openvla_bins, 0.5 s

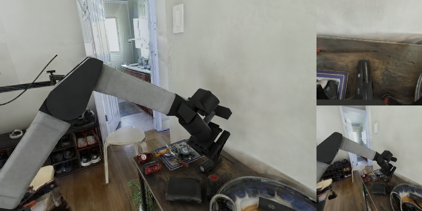R 168 177 571, 59 58 56, 52 25 -81, 59. Camera 438, -6 -94 -33

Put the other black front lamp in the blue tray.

129 128 128 129 128 127 204
